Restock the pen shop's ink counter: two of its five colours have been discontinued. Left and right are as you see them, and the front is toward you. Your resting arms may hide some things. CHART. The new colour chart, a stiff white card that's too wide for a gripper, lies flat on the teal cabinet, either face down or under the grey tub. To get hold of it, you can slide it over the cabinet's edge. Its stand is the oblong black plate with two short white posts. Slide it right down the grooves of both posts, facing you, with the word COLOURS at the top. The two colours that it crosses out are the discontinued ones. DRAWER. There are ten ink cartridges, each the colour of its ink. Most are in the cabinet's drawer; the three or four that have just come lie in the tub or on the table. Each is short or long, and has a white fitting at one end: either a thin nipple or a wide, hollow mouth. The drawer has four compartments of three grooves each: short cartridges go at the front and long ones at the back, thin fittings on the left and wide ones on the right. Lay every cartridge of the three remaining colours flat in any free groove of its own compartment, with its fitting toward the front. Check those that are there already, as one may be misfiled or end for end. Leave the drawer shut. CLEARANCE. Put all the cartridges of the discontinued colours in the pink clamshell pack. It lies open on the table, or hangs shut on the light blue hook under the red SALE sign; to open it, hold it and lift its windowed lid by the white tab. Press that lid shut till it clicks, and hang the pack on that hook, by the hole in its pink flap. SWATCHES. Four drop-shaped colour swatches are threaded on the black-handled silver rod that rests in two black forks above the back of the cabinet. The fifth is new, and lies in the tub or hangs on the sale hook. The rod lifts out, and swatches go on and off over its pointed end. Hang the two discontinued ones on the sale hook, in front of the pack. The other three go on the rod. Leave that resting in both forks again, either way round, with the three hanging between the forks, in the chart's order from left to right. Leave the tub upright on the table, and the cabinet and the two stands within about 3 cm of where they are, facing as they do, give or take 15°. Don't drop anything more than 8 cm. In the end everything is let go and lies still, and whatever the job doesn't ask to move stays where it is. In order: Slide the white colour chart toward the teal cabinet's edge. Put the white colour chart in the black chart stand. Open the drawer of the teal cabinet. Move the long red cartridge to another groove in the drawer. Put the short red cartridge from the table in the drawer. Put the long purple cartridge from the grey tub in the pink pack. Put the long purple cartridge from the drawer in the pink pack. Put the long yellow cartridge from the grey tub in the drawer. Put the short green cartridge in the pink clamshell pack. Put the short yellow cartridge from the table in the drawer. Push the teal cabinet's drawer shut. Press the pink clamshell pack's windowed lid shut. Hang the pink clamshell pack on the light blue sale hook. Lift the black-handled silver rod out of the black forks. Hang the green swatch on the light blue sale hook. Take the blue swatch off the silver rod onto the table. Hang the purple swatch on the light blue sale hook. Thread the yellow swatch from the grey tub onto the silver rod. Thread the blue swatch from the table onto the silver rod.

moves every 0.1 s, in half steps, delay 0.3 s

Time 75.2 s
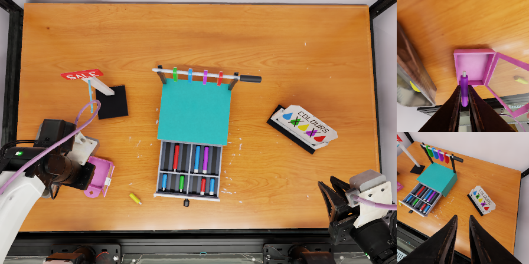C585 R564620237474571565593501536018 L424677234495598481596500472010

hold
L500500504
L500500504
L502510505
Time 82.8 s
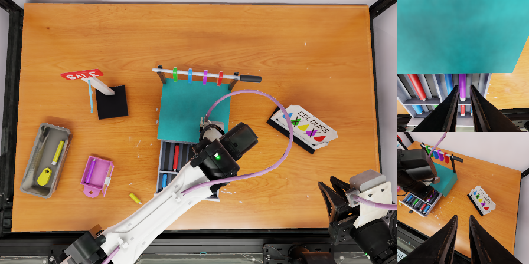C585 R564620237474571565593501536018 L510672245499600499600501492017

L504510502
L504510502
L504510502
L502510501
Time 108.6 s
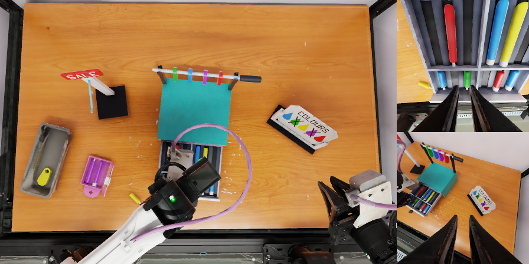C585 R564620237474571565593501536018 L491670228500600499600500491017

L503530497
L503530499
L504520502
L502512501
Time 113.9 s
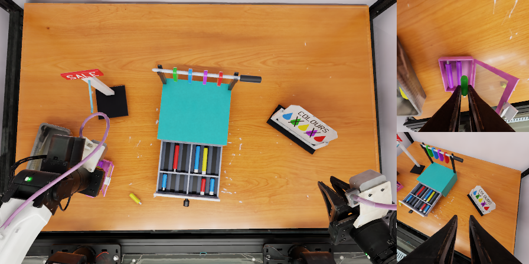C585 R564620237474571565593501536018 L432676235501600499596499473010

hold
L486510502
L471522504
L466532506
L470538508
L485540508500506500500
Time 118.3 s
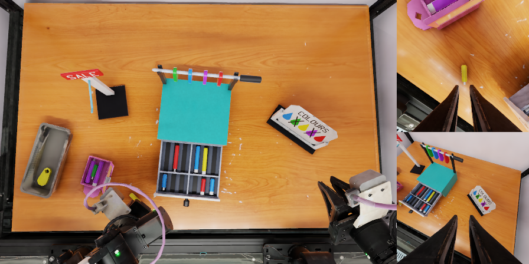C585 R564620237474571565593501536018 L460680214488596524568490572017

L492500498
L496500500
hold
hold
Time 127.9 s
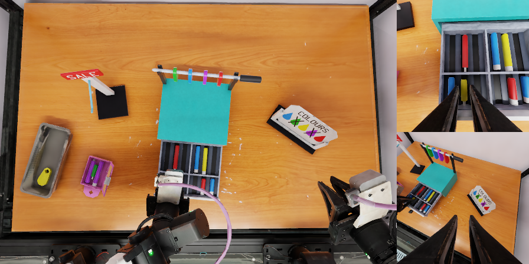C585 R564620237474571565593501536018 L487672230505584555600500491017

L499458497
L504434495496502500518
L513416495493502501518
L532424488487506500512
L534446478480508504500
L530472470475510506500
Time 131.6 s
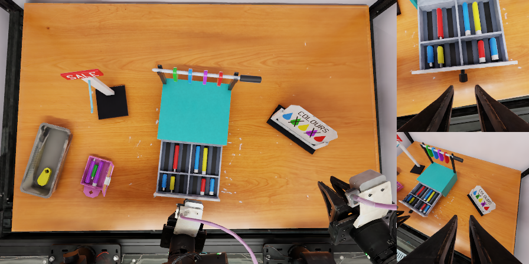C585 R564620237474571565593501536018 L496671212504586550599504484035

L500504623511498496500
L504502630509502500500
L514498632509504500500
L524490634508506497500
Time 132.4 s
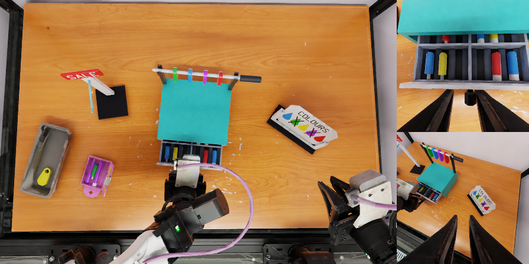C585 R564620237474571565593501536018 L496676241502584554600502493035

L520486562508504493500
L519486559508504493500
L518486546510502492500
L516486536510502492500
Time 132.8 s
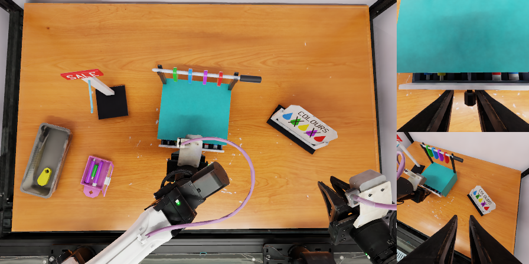C585 R564620237474571565593501536018 L497676252502584554600503492035

L515484529510500492500
L513484528511500490500
L514472509511498490500
L512460488511498490500
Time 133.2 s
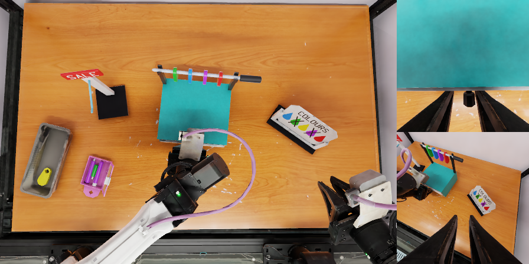C585 R564620237474571565593501536018 L498677255502585553599504490035

L510444459510498492500
L503428433512498492500
L484430431507506503500
L455450444502512519500
L426478465496522538500
L407498477491534553500
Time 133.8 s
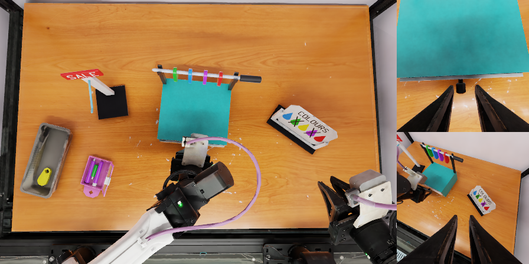C585 R564620237474571565593501536018 L502671250507583555599500487035

L397500474487546562500
L392492472485556566500
L385488462476570570500
L377488456468580578500
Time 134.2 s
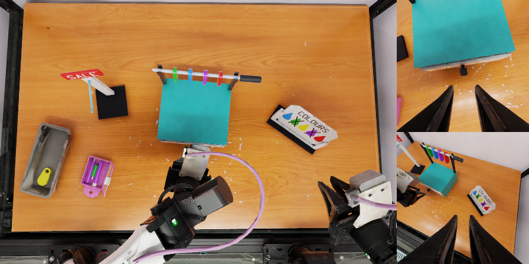C585 R564620237474571565593501536018 L497667245503585553596512475035

L369490450458590580500
L364492446451598581500
L364494441442602577500
L366494438437606574500
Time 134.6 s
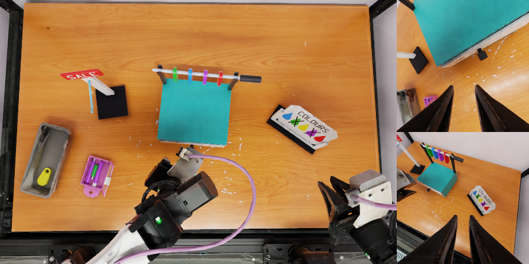C585 R564620237474571565593501536018 L484665243491588546577535447035

L375496437435600565500
L382496436434596556500
L394496438437586546500
L403496442440578538500
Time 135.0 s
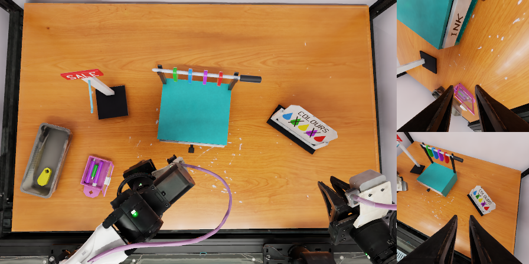C585 R564620237474571565593501536018 L467663240478592533533539414035

L421498446447564528500
L431500448453554525500
L450500455466536517500
L464500459475524511500
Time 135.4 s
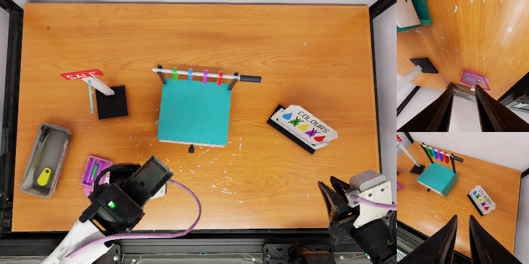C585 R564620237474571565593501536018 L454662236469593520492519402035

L474502461481512507500
L477502465487506505500
L477502465489502506500
L476502467489502506500
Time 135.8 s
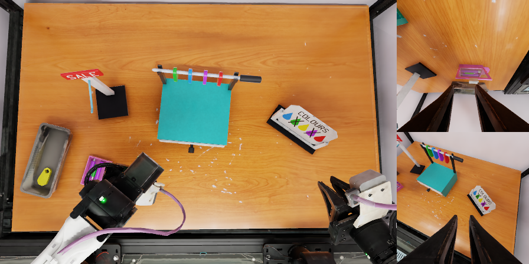C585 R564620237474571565593501536018 L450661235465593515474506404035

L480500471489500504500
L489500482492500503500
L493500490
L498502495
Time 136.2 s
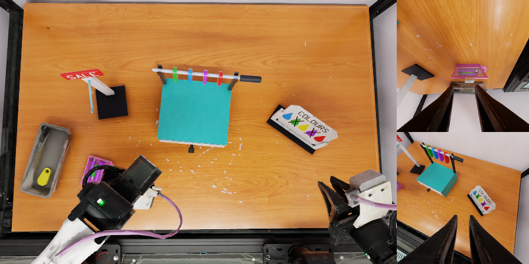C585 R564620237474571565593501536018 L448661232464592513472502404035

hold
hold
hold
hold
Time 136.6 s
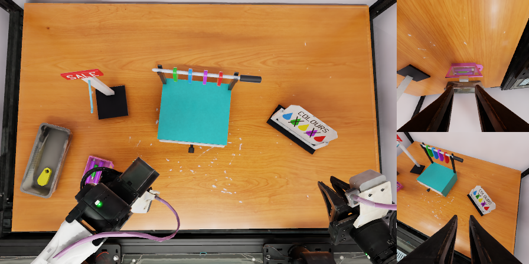C585 R564620237474571565593501536018 L447661230463592510472499404035

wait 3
L496512505
L490522507
L485532508
L487536514504500495500
L492536518505500494500
L494532522505502494500
L500520520505502494500
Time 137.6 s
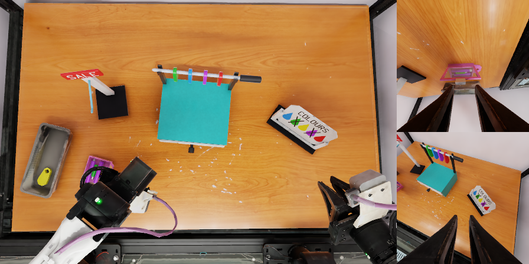C585 R564620237474571565593501536018 L444664229462592507473496404035

L503512517504502495500
L507506514504504495500
L508504512504502495500
L507504510503502497495
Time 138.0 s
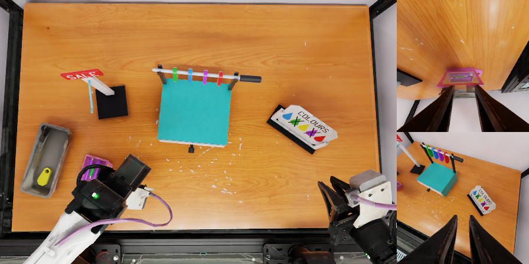C585 R564620237474571565593501536018 L442668230463592507474497404035

L505504509503502497495
L503502508503502499490
L502502505503500499490
L501500503501500498490
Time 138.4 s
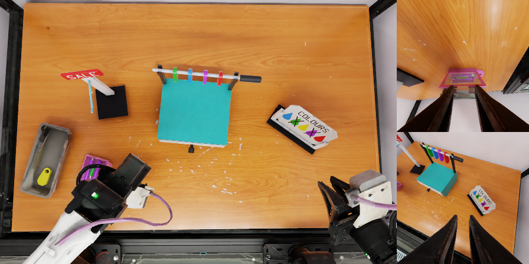C585 R564620237474571565593501536018 L443669231464593509473498404032

L499500502500500500490
L500500500500500500491
L500500500500500500492
L500500500500500500495
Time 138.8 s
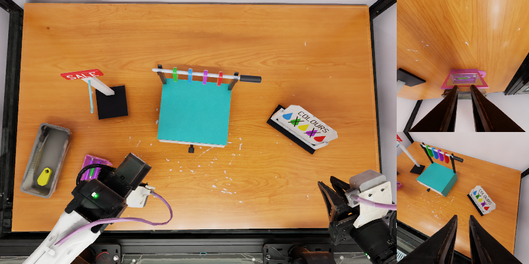C585 R564620237474571565593501536018 L443669232464593510472499404020

L500500500500500500505
hold
hold
hold
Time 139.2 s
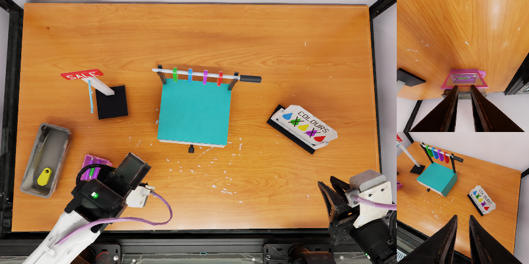C585 R564620237474571565593501536018 L443669232465593510472499404020

hold
L499498502498492495500
L497496503497484488500
L496492505496474480500
L499490506495468473500
L505488504495466469500
L508486502494462464500
L512484499497456459500
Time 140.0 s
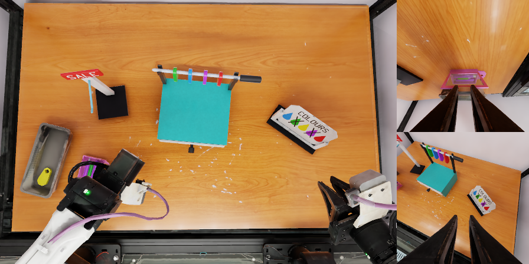C585 R564620237474571565593501536018 L441669233467594507479500402020

L515484496497452454500
L518484495501450450500
L519484493503450451500
L517486492508450451500
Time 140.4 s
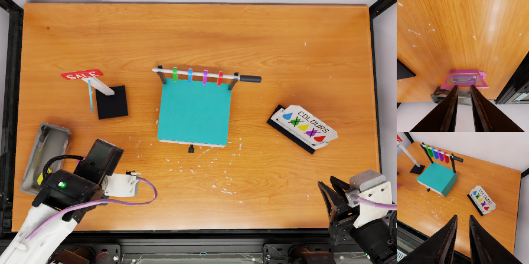C585 R564620237474571565593501536018 L438668234478598501496500400020

L514490489507450452500
L515492487510450454500
L516494490512450455500
L518494489516450457500
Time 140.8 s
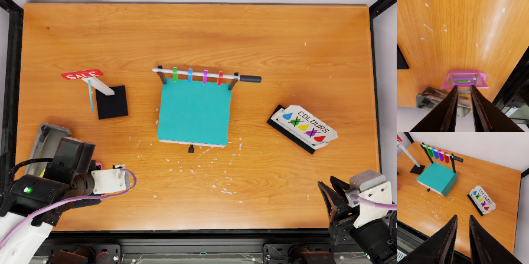C585 R564620237474571565593501536018 L437666233499600500519500402020

L520494490518450456500
L521496492522452457500
L524498491525452456500
L524500491524452458500
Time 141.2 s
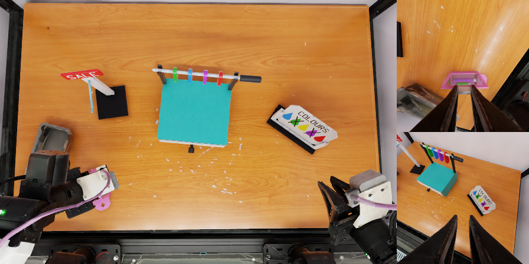C585 R564620237474571565593501536018 L436666229515599508542501409020

L527504490524452458500
L525504494520458463500
L522506495515464467500
L520504500507476475500
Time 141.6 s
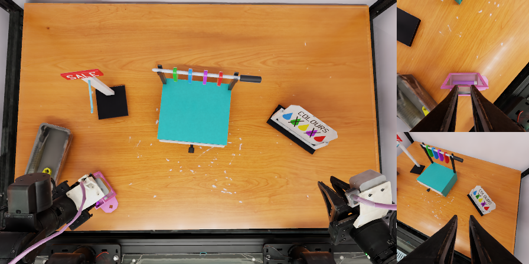C585 R564620237474571565593501536018 L436666226526593526562504422020

L515502505502486481500
L513500506500492487500
L512500508499494488500
L510500507500496491500
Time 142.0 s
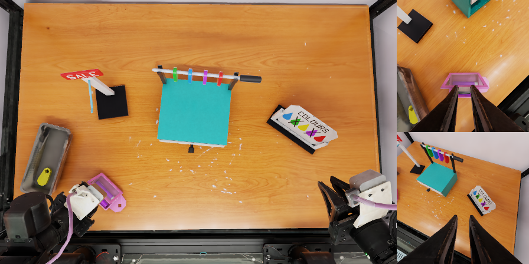C585 R564620237474571565593501536018 L438667224531587539574504432020

L510500507500498491500
L510498507501498494500
L506498505
L505498504
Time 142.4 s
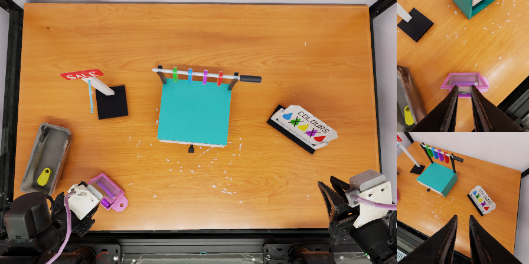C585 R564620237474571565593501536018 L438667224533586539575501434020

hold
hold
hold
hold
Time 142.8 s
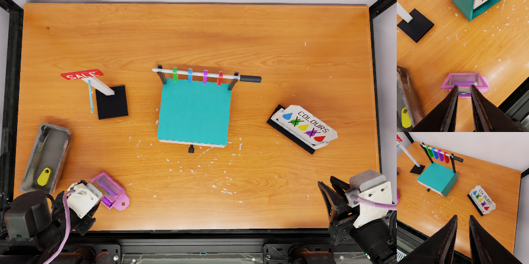C585 R564620237474571565593501536018 L439667225534585540576500435020

hold
L500498500500502500514
L500498500500502500512
L500498500500502500510
hold
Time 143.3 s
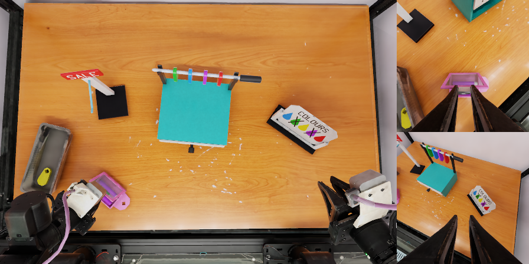C585 R564620237474571565593501536018 L439667225534585540576499436021

hold
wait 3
L502482501495502506500
L503466503488502512500
L511466514481500518500
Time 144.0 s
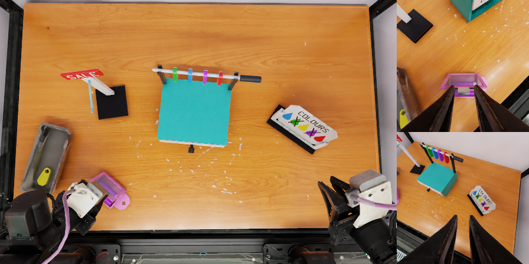C585 R564620237474571565593501536018 L440667225535585539576499435032

L512474526478498523500
L508504521474492528500
L499522517473488529500
L477534498477486531500
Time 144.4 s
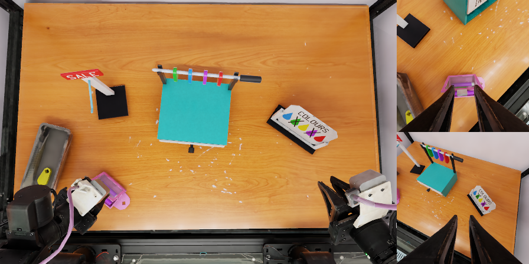C585 R564620237474571565593501536018 L443663226534588533572498431032

L457538482479486530500
L444542465483486527500
L439550452481488526500
L447548453484490521500
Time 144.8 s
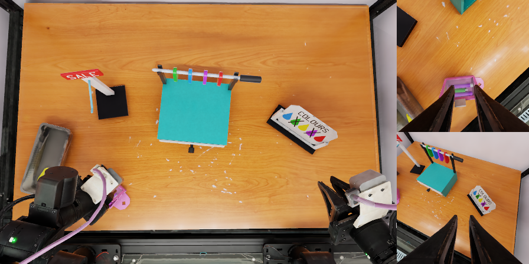C585 R564620237474571565593501536018 L445667228525595520571496430032

L453550458484494519500
L464546468488496516500
L466550473490498517500
L470542479492498516500
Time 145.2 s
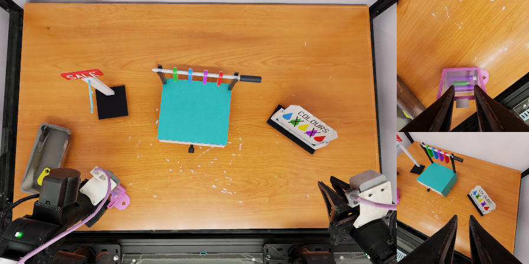C585 R564620237474571565593501536018 L440673224517598514574497433032

L473538487496498514500
L475532493499498513500
L477530494497498512500
L479528493497498512500
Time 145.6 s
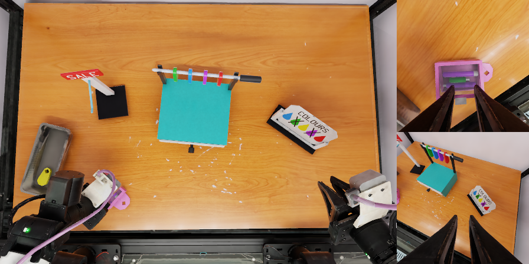C585 R564620237474571565593501536018 L437679220513599509574496433032

L481522493498496510500
L481522493499496511500
L481526493499496511500
L481528493498496510500
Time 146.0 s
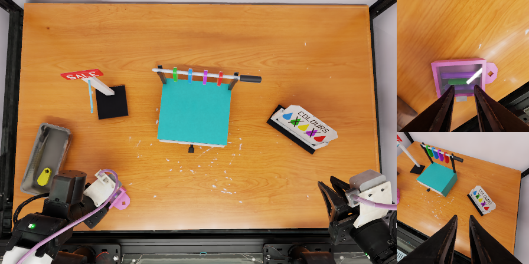C585 R564620237474571565593501536018 L436682219512599508574496433032

L481526493498496510500
L481526493498496510500
L481526493498496510500
L481526493498496510500
L481526493498496510500
L482526492498496510500
L482526492498496510500
L481526493498496510500
L482526492498496510500
L482526492498496510500
L487506494499498506500
L494488495
L499470497500502504540
L503454499499508502540
L504456500502524505540
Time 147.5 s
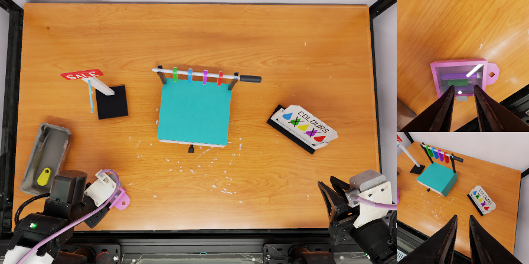C585 R564620237474571565593501536018 L436683219512599508574497433032

L503468497501538507517
L505484489499554511512
L501492487499564513500
L502494492500570513500
